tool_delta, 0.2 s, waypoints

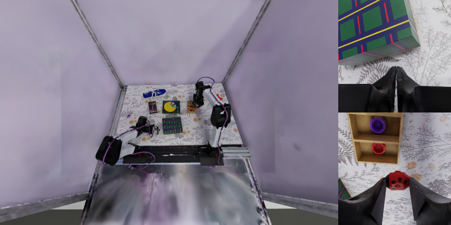R 236 856 565, -2 97 23, 100 3 -2, 34. L -108 915 356, 86 50 9, -11 36 -92, 0. Camera 958, -2 86 50, 100 2 0

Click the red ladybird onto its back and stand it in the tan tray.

R505482518497501506466 L500500500500500500500
